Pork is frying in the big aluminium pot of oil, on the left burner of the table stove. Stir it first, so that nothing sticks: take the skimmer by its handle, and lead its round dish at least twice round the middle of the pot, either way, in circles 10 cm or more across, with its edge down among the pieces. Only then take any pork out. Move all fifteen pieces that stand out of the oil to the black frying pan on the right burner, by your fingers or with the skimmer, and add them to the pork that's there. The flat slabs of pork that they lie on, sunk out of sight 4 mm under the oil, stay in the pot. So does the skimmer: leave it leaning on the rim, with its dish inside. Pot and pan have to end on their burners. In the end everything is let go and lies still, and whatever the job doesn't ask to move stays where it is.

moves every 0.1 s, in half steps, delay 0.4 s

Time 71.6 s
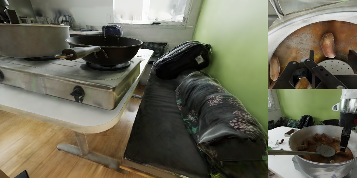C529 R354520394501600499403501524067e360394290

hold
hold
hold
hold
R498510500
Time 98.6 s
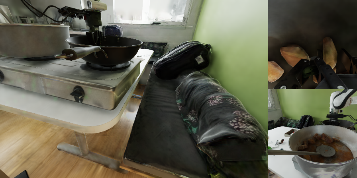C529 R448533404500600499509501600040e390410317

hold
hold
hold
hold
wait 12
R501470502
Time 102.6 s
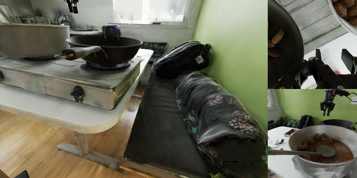C529 R415489424499599514423490563045e375398303

R416518516510448492505
R418524516509448490500
R419530517509448490500
R421536519509448488500
R424544522509448488500
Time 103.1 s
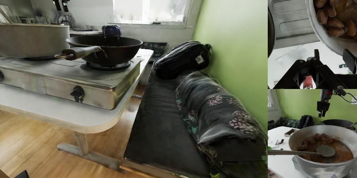C529 R398489431499598519406492534050e372398303

R426548523510448486500
R430550524508448484500
R432550524508446484500
R432548524509446482500
R432548524509446482500
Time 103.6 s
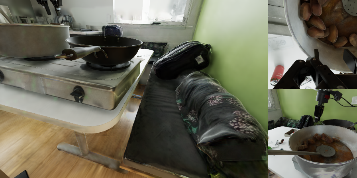C529 R382495436497597524400496503051e370399305

R432548524511448480505
R432548526511448480505
R455534515508462485500
R459532514506466485500
R466528514506468485500
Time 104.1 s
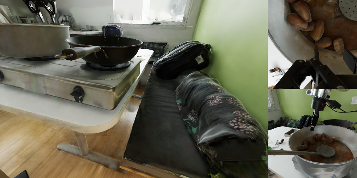C529 R368503443496596529404505472053e370401310

R465526516506468485500
R470520511505474489500
R480522514504482491500
R488520514504488493500
R493522513501492494500
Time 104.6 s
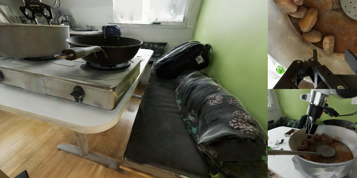C529 R359510446497595532413513453057e370403315

R495520513501494494500
R494518515501496494500
R494518515501496494500
R495518513
R497516514
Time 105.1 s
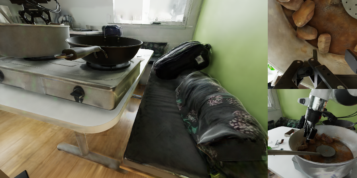C529 R355514448496594533416515448057e370405318

R501510511
R504506509
R504502507
R505500505
R503500505
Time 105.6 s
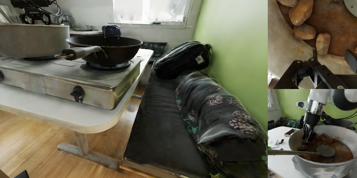C529 R354517449496594533417515446057e370407320

R503500503
hold
hold
hold
hold
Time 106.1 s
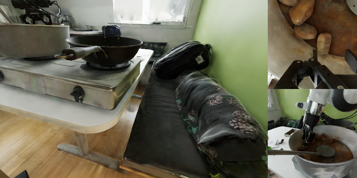C529 R354517450497594533417516446057e370407321

hold
hold
hold
hold
R499508504
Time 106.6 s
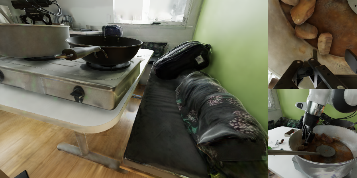C529 R354517450498594534418518446057e369408322

R496518509
R494536515
R495548521
R495544519
R497542522
R497536520
R498530518
R498526516
R499520514499500504500
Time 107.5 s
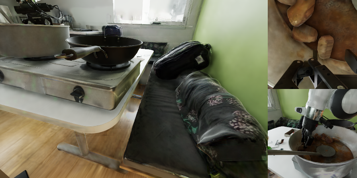C529 R354524452498594533418518446057e370410325

R499514514497500505500
R499510512493498511500
R501508511490496516500
R500508506487496519487
R501506504484494521487
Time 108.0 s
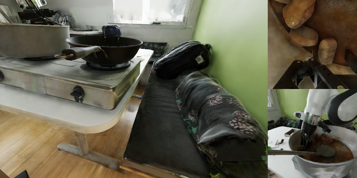C529 R354528454498594533417517446057e371413328

R498508501487494517482
R492510500490494514492
R488506497493496511460
R487502495494496509465
R487498495494496507468
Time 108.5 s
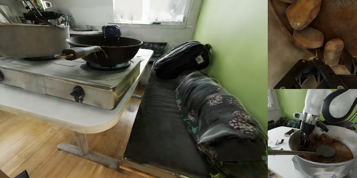C529 R356529456492595529417509446043e373416331

R487498493494496507476
R488500491494496507476
R490500491494496507476
R492498492494496507490
R492498492494496507490
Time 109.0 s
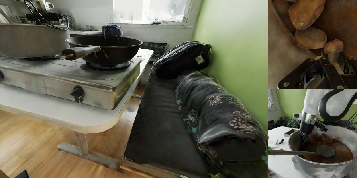C529 R355530457490595529417508446024e375417331

R492498492494496507490
R493498494497496505490
R497498497
hold
hold
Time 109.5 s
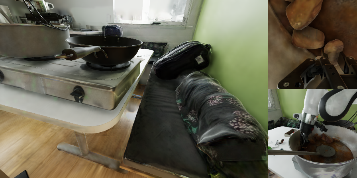C529 R354530456489595528417506445024e375417331

hold
hold
hold
hold
R507470481
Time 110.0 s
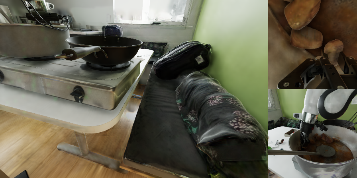C529 R354530456487595527418504444024e376417331

R514438462
R534406440
R553384421
R571386408497502495490
R580396405496504493490
R585418410496504493490
R586434419496506493490
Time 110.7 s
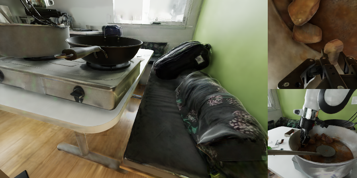C529 R356520454484595527418502443024e376413326

R587444425496506493490
R587450431497506495490
R587450433497504495490
R588448436497504495490
R588448438498506493490
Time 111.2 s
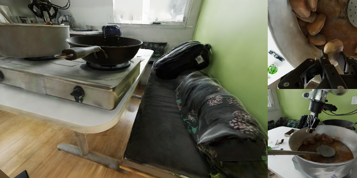C529 R371503443486596525417502445024e375403312

R587450440498506493490
R565464448497506495490
R565468448497504495490
R569472447497504495490
R556480456499504496490
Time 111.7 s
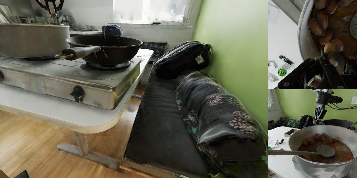C529 R388493434487596524416502446024e374399304

R564482452499506496490
R571484448499506496490
R581490440497506495490
R589494434497506495490
R570498443499506498490
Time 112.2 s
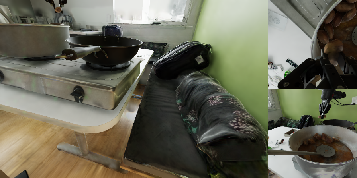C529 R399489429488596523415502447024e374397300

R569506441499506498490
R569514439497506497490
R572518436497506495490
R577526433497506495490
R577530431499506496490
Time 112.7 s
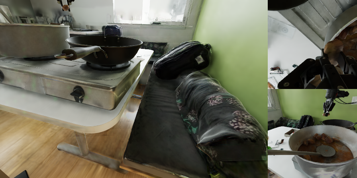C529 R412488422488597523414502448024e375397298

R562524441499506496490
R561526445499506496490
R563528446499508496490
R569532445501508494490
R576536443501508494490
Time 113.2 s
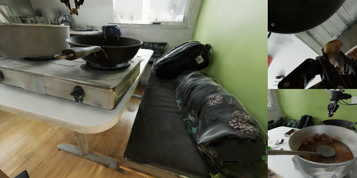C529 R425493413489597520414501450024e376397297

R582540444501508494490
R582542446501506494490
R583542451501506494490
R582544453501506494490
R582542453501508494490
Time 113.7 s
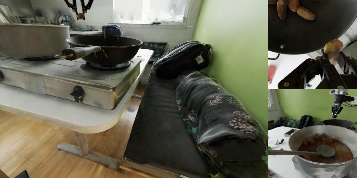C529 R437498404490598519413500451024e379397296

R583542451501508494490
R583542451500508494490
R584542451500506492490
R586542454500506492490
R586540454500506492490
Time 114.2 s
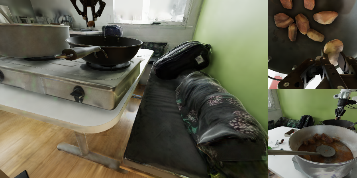C529 R450505395490598518412500453024e383398296

R588540452500506492490
R590540453500506492490
R592542455498506491490
R591546457498506493490
R578554468498504493490
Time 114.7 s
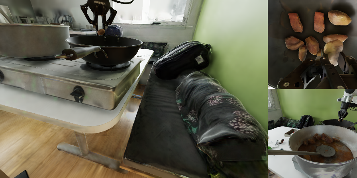C529 R463512386491598518411500455024e389400297

R566560477498504491490
R553558485498502491490
R539552493498502491490
R530542495498502491490
R526534496498502491490
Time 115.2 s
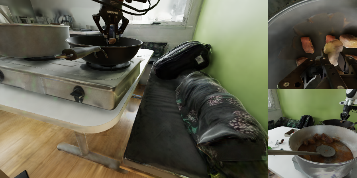C529 R475520378491598518410500457024e396403298

R523528498498502491490
R523524498498502491490
R521522499498502491490
R521522499498502491490
R519520499498500491490
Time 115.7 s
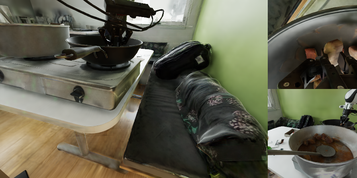C529 R477528378491598518409500458024e400406301

R519514499498500491517
R517508498498500491517
R517504498498502491517
R517502498498502491509
R517502498498502491500
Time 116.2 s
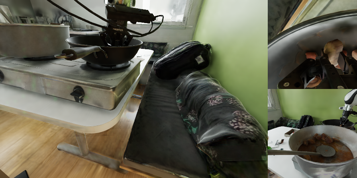C529 R478531378491598518409500458024e402408301

R514504495498502493500
R508504494497502495500
R504504493
R501504494
R499502496
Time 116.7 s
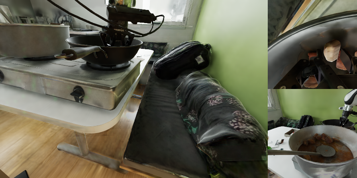C529 R480531379494598518410502457041e402408302

R497500497
hold
hold
hold
hold
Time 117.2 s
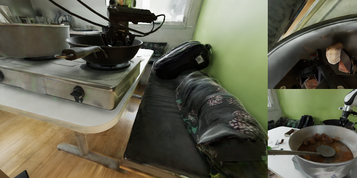C529 R481532379495598517409503458041e402408302

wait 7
R500470494
R498442491
R476412498
R447394505
R422406515496508507500
R407426524493516513500
R423458518493512513500
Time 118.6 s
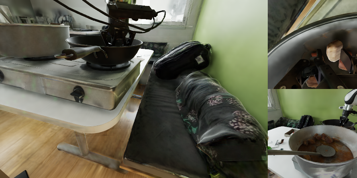C529 R481527379497598518409505459041e399406301

R427472521493516513500
R429476521492518515500
R445482515493516513500
R437474521492516515500
R430468526492520515500
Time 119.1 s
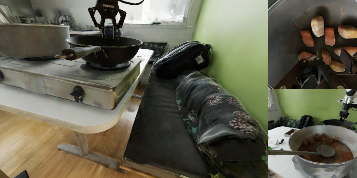C529 R469512383495598517406501465041e390401297

R443472521493514513500
R436468525493516513504
R429464528492520515500
R443472521493516513500
R437466528493516513500
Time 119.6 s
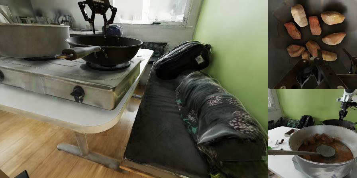C529 R458508388491599514403494477041e386399297

R431464530492518515500
R444470525493514513500
R438464532492516515500
R433460537492520516500
R447466530494516515500
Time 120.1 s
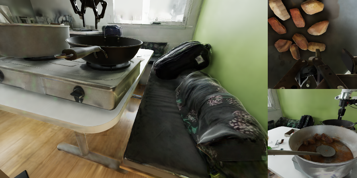C529 R446503392487599511401488490045e382398296

R439462536492516515500
R431460538492520516500
R442466533494516515500
R435462537494516515505
R428458540492520516505
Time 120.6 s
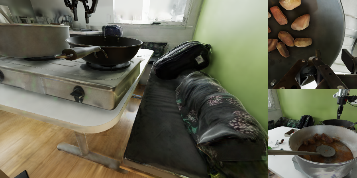C529 R437499396484598509401484501045e379397296

R440464534494516517500
R430464540494518517500
R423464543493520519500
R414462546491522520500
R405466550489524520500
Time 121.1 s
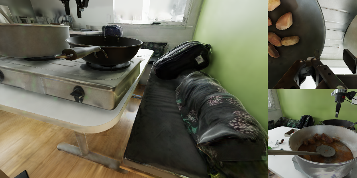C529 R426494401482598506403481514050e377397297

R402470554489524520500
R418478547489520518500
R420488548489520520500
R419496550489520520500
R415504553488522522505
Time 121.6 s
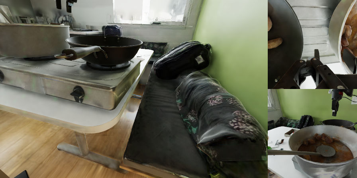C529 R412489407477597504407477529050e376397298

R410510556486522521505
R410516556486522521500
R410520556486522521500
R414524557486524521500
R415528559486524521500
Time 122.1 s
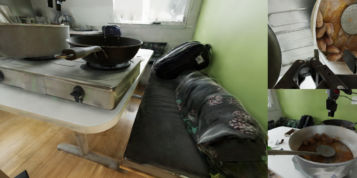C529 R398489413473596502414475544055e375398301

R416530561487524519500
R416532563487524519500
R415532565487524519500
R414532565487524519500
R414532565487524519505
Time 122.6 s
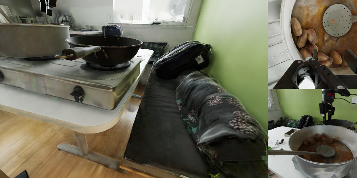C529 R383494419467594497423475558055e376400307

R414532565487526517505
R415532565487526517500
R414532565487526517500
R414532565487524519500
R414532565485524519500
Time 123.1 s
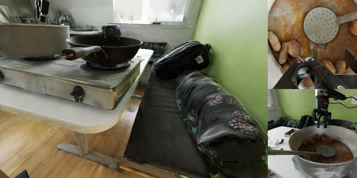C529 R368501426462592494434477571060e377404315

R437522552489518518500
R442520551492516516500
R447516548492514515500
R447514546492514515500
R455510540495510513500
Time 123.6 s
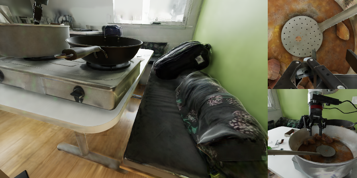C529 R354508432458590492445482582060e377409322

R460512535497506514500
R467514531499504512500
R470516528499504512500
R471514526499504512500
R471514524499504510500
